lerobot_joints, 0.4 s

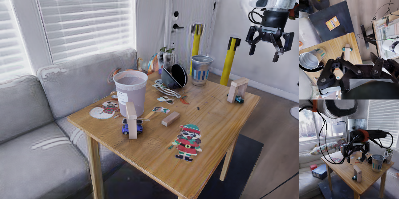R joints 0 -21 -25 -119 -9 99 -89, 395 -230 181, -1 1 -100, -93 38 1, 88. Camera 332 591 434, 48 -70 -52, -82 -57 1
{"j1.pos": 0.0, "j2.pos": -20.8, "j3.pos": -25.1, "j4.pos": -118.8, "j5.pos": -9.1, "j6.pos": 99.4, "j7.pos": -89.0, "grip.pos": 100}

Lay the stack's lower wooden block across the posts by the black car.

{"j1.pos": 0.1, "j2.pos": -20.5, "j3.pos": -25.1, "j4.pos": -118.8, "j5.pos": -9.1, "j6.pos": 99.9, "j7.pos": -88.5, "grip.pos": 100}
